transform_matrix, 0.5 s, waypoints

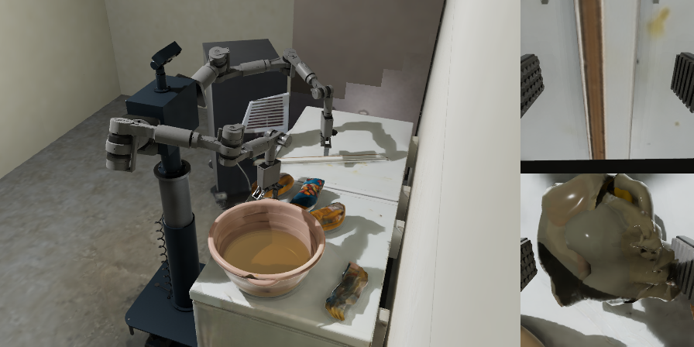R 408 -26 69, -3 -4 -100, 45 89 -5, 79. L 531 484 59, 1 0 -100, 40 -92 0, 79. Camera 903 -1476 1269, -28 78 -56, 94 34 0
right matrix: -0.895 0.445 -0.029 0.408 0.446 0.894 -0.044 -0.026 0.007 -0.052 -0.999 0.069; gripper: 0.079
left matrix: 0.918 0.397 0.007 0.531 0.397 -0.918 0.004 0.484 0.008 -0.001 -1.000 0.059; gripper: 0.079

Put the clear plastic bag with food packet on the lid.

right matrix: -0.892 0.451 -0.027 0.409 0.451 0.891 -0.046 -0.025 0.004 -0.053 -0.999 0.093; gripper: 0.081
left gripper: 0.080
